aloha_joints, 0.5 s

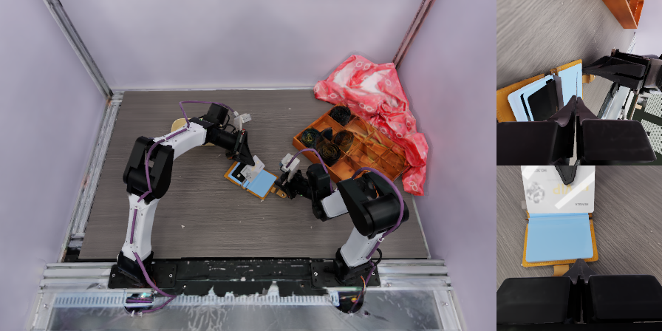R joints 18 98 20 53 -31 -15, 307 -117 19, 56 74 -38, 80 -60 1, 0. L joints -26 130 95 -28 53 -16, 364 -29 65, -10 -84 -53, -35 -47 81, 1. Camera -158 -29 966, 49 1 -87, -1 -100 -2
[-0.457, 2.269, 1.665, -0.483, 0.918, -0.281, 0.01, 0.323, 1.714, 0.343, 0.917, -0.545, -0.258, 0.00]

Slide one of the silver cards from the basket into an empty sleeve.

[-0.457, 2.313, 1.655, -0.496, 0.891, -0.271, 0.00, 0.324, 1.705, 0.351, 0.879, -0.543, -0.259, 0.00]
